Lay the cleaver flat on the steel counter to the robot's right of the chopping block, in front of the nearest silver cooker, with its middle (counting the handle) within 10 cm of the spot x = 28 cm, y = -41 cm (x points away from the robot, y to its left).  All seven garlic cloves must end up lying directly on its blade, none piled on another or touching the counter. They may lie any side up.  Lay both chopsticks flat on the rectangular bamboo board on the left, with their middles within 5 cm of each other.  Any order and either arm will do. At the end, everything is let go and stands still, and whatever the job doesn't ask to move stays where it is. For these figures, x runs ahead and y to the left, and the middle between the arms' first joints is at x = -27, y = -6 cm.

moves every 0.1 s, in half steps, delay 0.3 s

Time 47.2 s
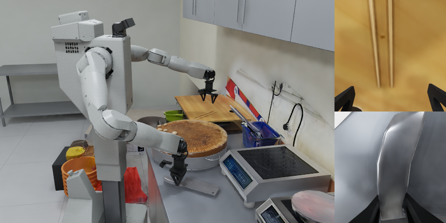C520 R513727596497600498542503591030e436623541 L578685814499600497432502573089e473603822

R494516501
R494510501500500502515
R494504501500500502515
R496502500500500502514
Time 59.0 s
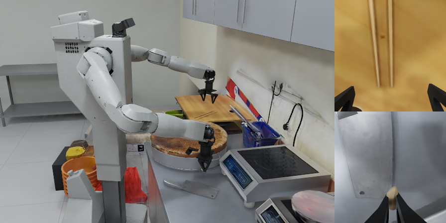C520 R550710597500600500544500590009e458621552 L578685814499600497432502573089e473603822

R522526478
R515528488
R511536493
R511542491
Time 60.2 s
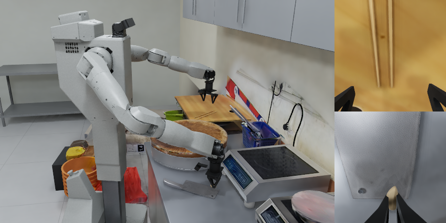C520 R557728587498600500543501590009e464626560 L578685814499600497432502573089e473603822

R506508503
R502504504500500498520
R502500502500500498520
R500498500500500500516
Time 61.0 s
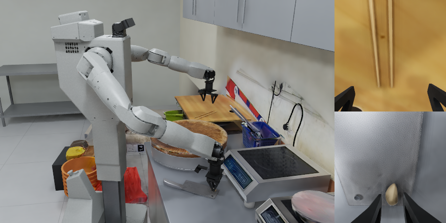C520 R558730587499600500544501590027e465626561 L578685814499600497432502573089e473603822

R502500502
hold
hold
R500486498
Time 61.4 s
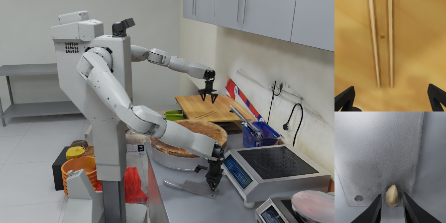C520 R559729587499600500544500590027e466625561 L578685814499600497432502573089e473603822

R500470500
R499446510
R497432510
R492430519
R487436530500498498500
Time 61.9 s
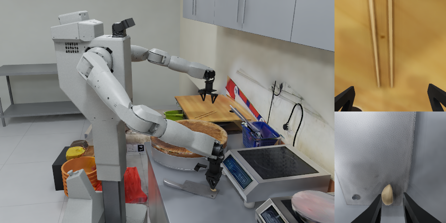C520 R558723590499600501543500590027e465623559 L578685814499600497432502573089e473603822

R479446546
R475452553500496500500
R474460557500494500500
R474462557500492500500
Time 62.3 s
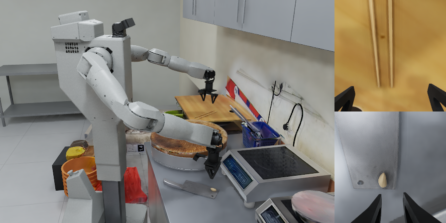C520 R556712595500600500543500590027e463619555 L578685814499600497432502573089e473603822

R474464557500492500500
R476462559500494500500
R474462559500494500500
R474462561500492500500
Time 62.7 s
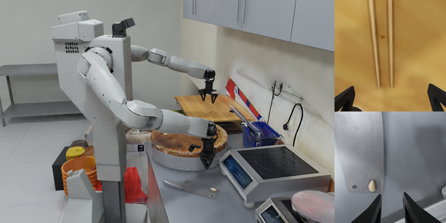C520 R550704608499600500538500592027e463617553 L578685814499600497432502573089e473603822

R474466563500492500505
R476468563500492500505
R473472565502492500505
R473476569502492500500
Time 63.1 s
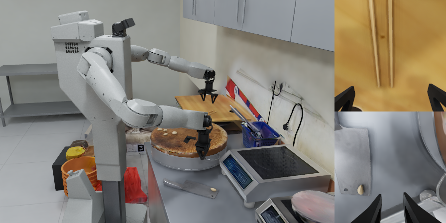C520 R545697619499600499534501594030e464616553 L578685814499600497432502573089e473603822

R469482572500492500500
R471484569500492500500e512518521
R469488572500492500505e512522523
R467496572502492500505
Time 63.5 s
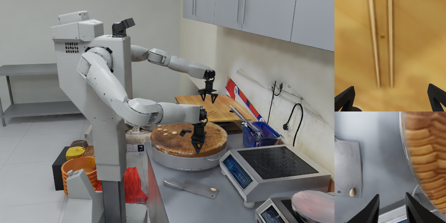C520 R540693629500600499531501595033e465616555 L578685814499600497432502573089e473603822

R463504572500490502505
R465504570498490502500
R469502572500492500500
R467500574500492500500
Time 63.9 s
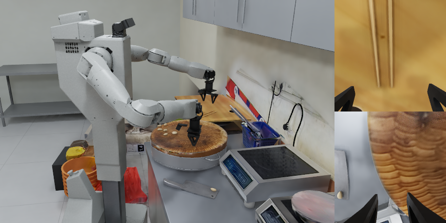C520 R535690643500600500526500597037e468619559 L578685814499600497432502573089e473603822

R465502572500492500505
R465502572500490500500
R465502572500490500500
R467502570500492500500
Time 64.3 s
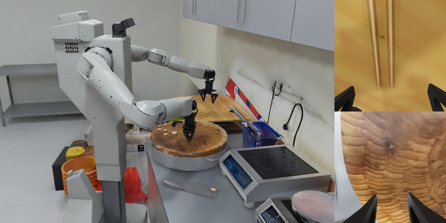C520 R529690656500600500521500598040e472622565 L578685814499600497432502573089e473603822

R467500572500492500500
R465500572498492500500e529506543
R465500572500492500500e531506545
R467500572500490500500
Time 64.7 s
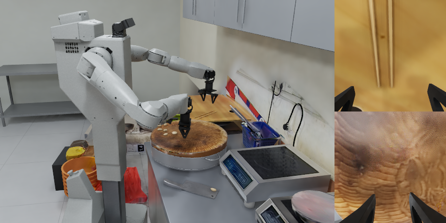C520 R524690670501600500516500599042e477624572 L578685814499600497432502573089e473603822

R473494571500494500500
R473496569500496500500
R481500546
R484504536
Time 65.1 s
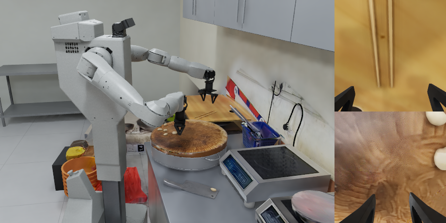C520 R517690683500600500511500599042e481627581 L578685814499600497432502573089e473603822

R481506534
R483508532
R486506524
R488506523e510498519
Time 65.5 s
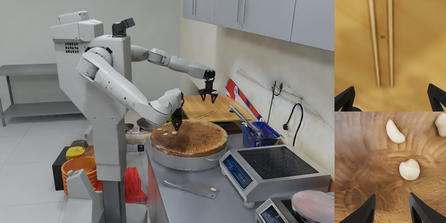C520 R513690693500600500510499599042e484628588 L578685814499600497432502573089e473603822

R490510517e510496515
R493510515
R497506514
R497504514
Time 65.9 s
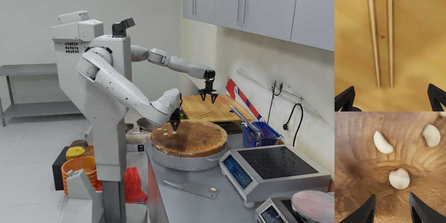C520 R510692696500600500510500600042e485629591 L578685814499600497432502573089e473603822

R497508508
R500514504
R500514500
R498510498
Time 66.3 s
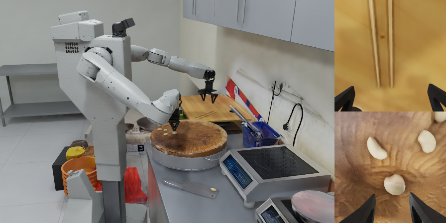C520 R510692699500600500510500600042e486630593 L578685814499600497432502573089e473603822

R496506500
hold
hold
R498512502
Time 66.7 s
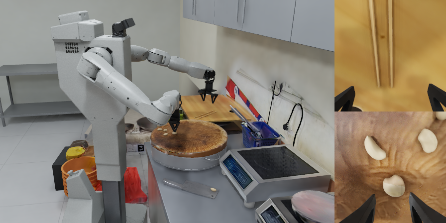C520 R510694699500600500510500599042e486630594 L578685814499600497432502573089e473603822

R498522504
R498528502
R498530500
R500524500
R500516500e484522504
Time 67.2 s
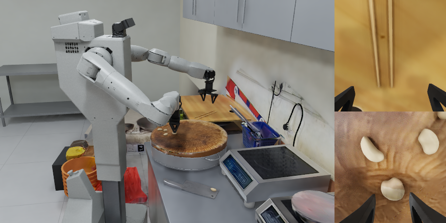C520 R510697699500600500510500599042e485631594 L578685814499600497432502573089e473603822

R500506502500498500460e486520501
R496508498500498500460
R496506498500500500471
R498504500502500500475
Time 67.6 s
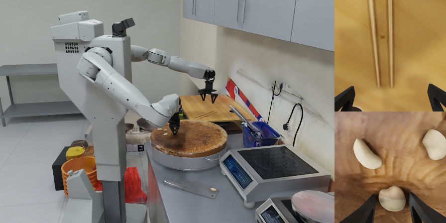C520 R511700699501600500510500599029e484634595 L578685814499600497432502573089e473603822

R496504502502500502475
R496504502500500502475
R496486502
R498468500
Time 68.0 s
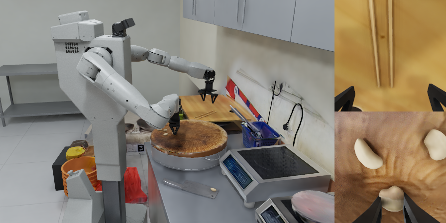C520 R510700699500600500510500600025e484634595 L578685814499600497432502573089e473603822

R500454498
R502448500
R508464499
R506484497
R502494496
R500496496
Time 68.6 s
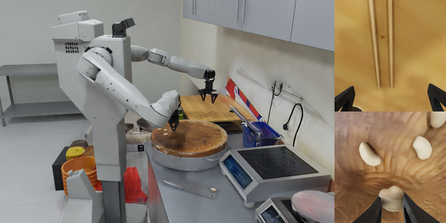C520 R510692701501600501509499600025e485633595 L578685814499600497432502573089e473603822

hold
hold
hold
R507500485
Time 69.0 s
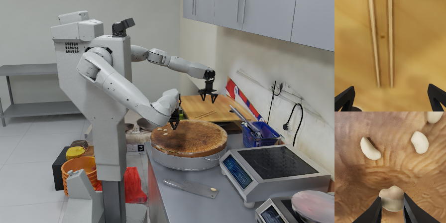C520 R510692700500600500509500600025e485632594 L578685814499600497432502573089e473603822

R509500471
R517500448
R523500433
R531498426502504498490
R531498426
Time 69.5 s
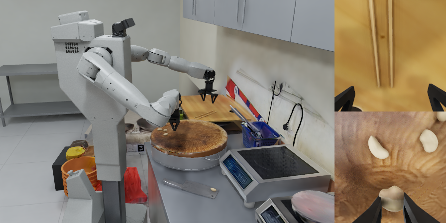C520 R511693694500600499509501600025e483631589 L578685814499600497432502573089e473603822

R527498429500506500490
R525498429500506500490
R527496431500508498490
R527498429500508498490
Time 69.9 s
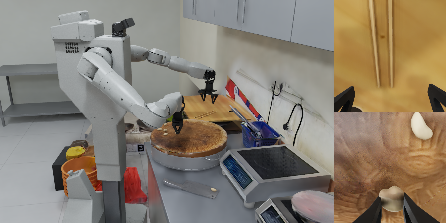C520 R516693681500600500512500599025e479628580 L578685814499600497432502573089e473603822

R527498429502508500490
R525498429502506500490
R527498427500508500490
R527498429500508500490
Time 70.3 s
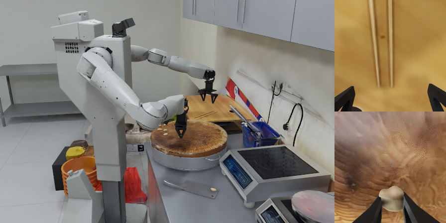C520 R520693668500600500517500599025e475625570 L578685814499600497432502573089e473603822

R527498431500508498490
R527498429500508498490
R527498427500508500490
R529500427500508500490
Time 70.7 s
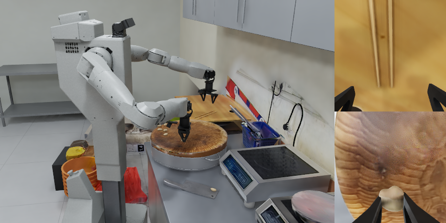C520 R525693654500600500522500598025e470622562 L578685814499600497432502573089e473603822

R531502426500508498490
R527506429500508498490
R527510429500508500490
R527512429500508500490
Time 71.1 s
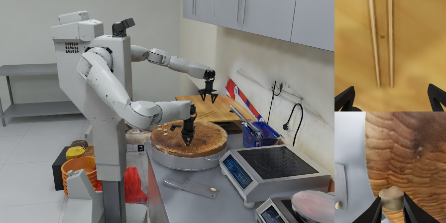C520 R530693641500600500527500596025e465619556 L578685814499600497432502573089e473603822

R527516431500508498490
R523520431500506500490e474506485
R523522433500506500490e477508488
R521532433500508500490
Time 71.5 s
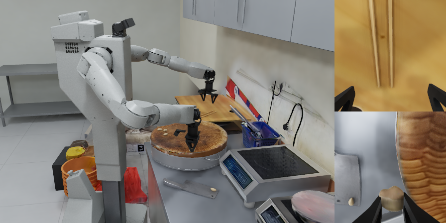C520 R535696627500600500532500595025e461617552 L578685814499600497432502573089e473603822

R517536434500508500490
R519534434498506500490
R521532431498506500490
R521530435500508500490
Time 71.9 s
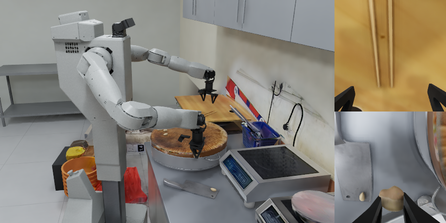C520 R540700615501600501537499593025e457617550 L578685814499600497432502573089e473603822

R519530436500508500490
R519532434
R521534433500504500490
R521536435
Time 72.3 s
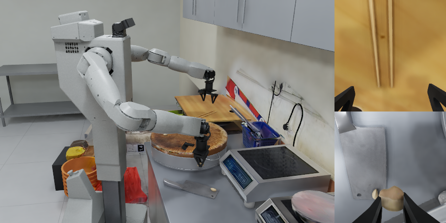C520 R545707600501600501542499591025e455618549 L578685814499600497432502573089e473603822

R518542440
R517546448
R507532469
R505532487
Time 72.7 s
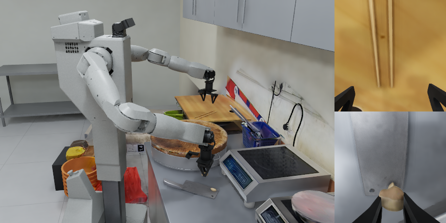C520 R549713586501600501544499590025e455619549 L578685814499600497432502573089e473603822

R508536497
R509540491
R499528494
R498522500
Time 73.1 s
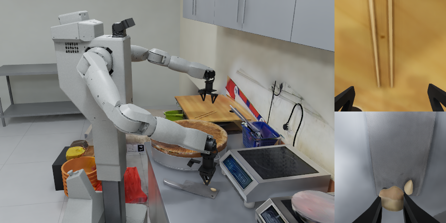C520 R551719582501600501544498590025e455620550 L578685814499600497432502573089e473603822

R502520502
R502522504
R499522506
R497518506
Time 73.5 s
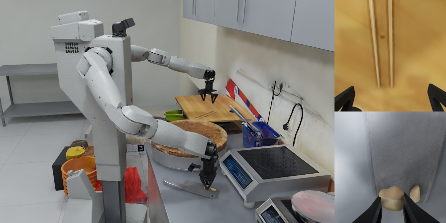C520 R551724581501600501544499590025e456623552 L578685814499600497432502573089e473603822

R498516504
R500516502e511496505
R500514502e511496505
R504504504498500500516
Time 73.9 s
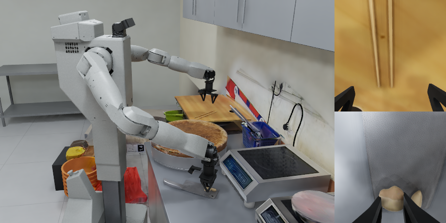C520 R551727581501600501544499590025e457624553 L578685814499600497432502573089e473603822

R511494505500500498516
R509492505502500498515
R504496504
R502498504
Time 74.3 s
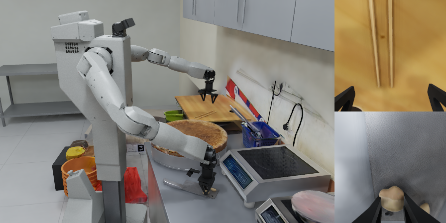C520 R549730581500600500543500590037e458624553 L578685814499600497432502573089e473603822

R502500504
hold
R500484500
R500470500
R499446510
R497432510
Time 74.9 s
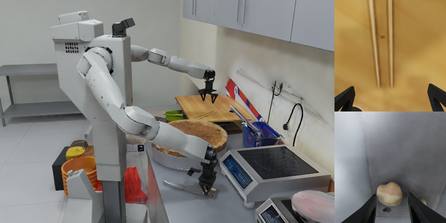C520 R550729581500600500543500590040e458623553 L578685814499600497432502573089e473603822

R490434519
R485440530
R477452547500498500500
R473458551
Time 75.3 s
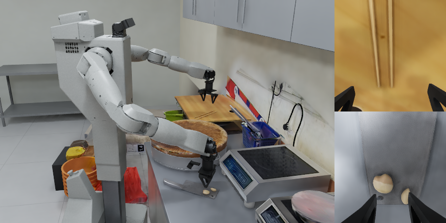C520 R549716586500600500543499590040e456619549 L578685814499600497432502573089e473603822

R472464555500494500500
R472466557500492500500
R472468557500492500500
R472468557500492500500
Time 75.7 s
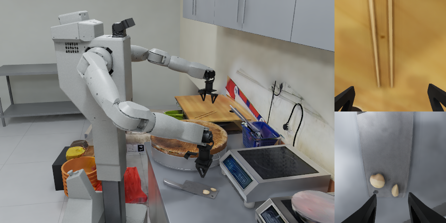C520 R544709594500600500542500591040e454616547 L578685814499600497432502573089e473603822

R472468557500492500500
R472468557500492500500
R472468557500492500500
R472470557500490500500
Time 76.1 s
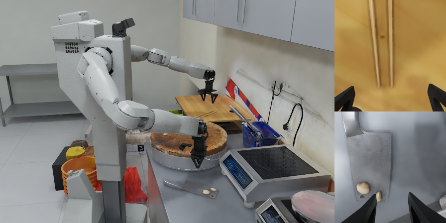C520 R538702608501600500535499593040e454615547 L578685814499600497432502573089e473603822

R470472559500490500500
R470474561500492500500
R468480564500492502500e507516511
R467482568500490502500e510520517
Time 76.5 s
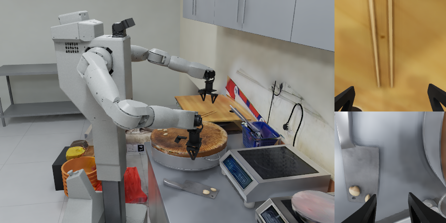C520 R533696618501600500531500595040e455615547 L578685814499600497432502573089e473603822

R465488572502490500500
R461496568500490502500
R463498566500490502496
R465496568500490500500
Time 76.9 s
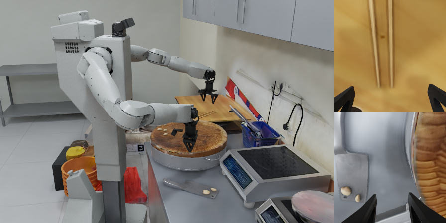C520 R528691629502600500526499597040e457616549 L578685814499600497432502573089e473603822

R465498570500490500500
R465502568500488502500
R465502568500490500500
R465500568500490500500
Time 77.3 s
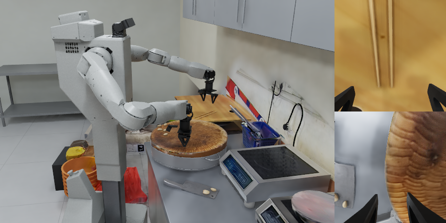C520 R521690643501600501519499598036e461619554 L578685814499600497432502573089e473603822

R465502568500490500500
R465502568500490500500
R465502568500490500500
R465502570500490502500
